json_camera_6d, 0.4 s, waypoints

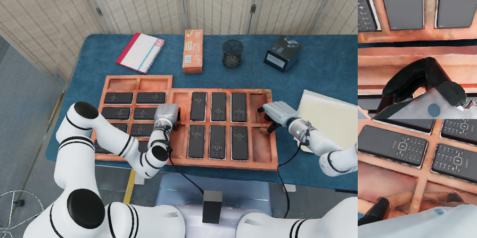R 300 26 863, -47 49 74, -19 -87 46, 16, tips -5 96 116, -14 116 143, -18 83 83, -33 84 73, -48 86 62. L -3 17 910, 44 44 78, 11 -89 43, 14, tips 7 96 112, 26 112 141, 33 80 94, 46 78 77, 62 74 66. Camera 889, -12 -44 -89
{"right": {"position": [0.300, 0.026, 0.863], "rotation": [-0.865, -0.074, -0.496, -0.188, -0.870, 0.456], "gripper": 0.016, "thumb": [-0.005, 0.096, 0.116], "index": [-0.014, 0.116, 0.143], "middle": [-0.018, 0.083, 0.083], "ring": [-0.033, 0.084, 0.073], "little": [-0.048, 0.086, 0.062]}, "left": {"position": [-0.003, 0.017, 0.910], "rotation": [-0.889, 0.102, 0.446, 0.115, -0.894, 0.434], "gripper": 0.014, "thumb": [0.007, 0.096, 0.112], "index": [0.026, 0.112, 0.141], "middle": [0.033, 0.080, 0.094], "ring": [0.046, 0.078, 0.077], "little": [0.062, 0.074, 0.066]}}

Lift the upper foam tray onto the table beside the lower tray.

{"right": {"position": [0.328, 0.035, 0.875], "rotation": [-0.869, -0.073, -0.489, -0.179, -0.876, 0.449], "gripper": 0.000, "thumb": [-0.005, 0.096, 0.117], "index": [-0.014, 0.116, 0.143], "middle": [-0.018, 0.083, 0.083], "ring": [-0.033, 0.084, 0.073], "little": [-0.048, 0.086, 0.062]}, "left": {"position": [0.023, 0.025, 0.922], "rotation": [-0.888, 0.102, 0.448, 0.110, -0.899, 0.424], "gripper": 0.000, "thumb": [0.007, 0.096, 0.112], "index": [0.026, 0.112, 0.141], "middle": [0.033, 0.080, 0.094], "ring": [0.046, 0.078, 0.077], "little": [0.062, 0.074, 0.066]}}
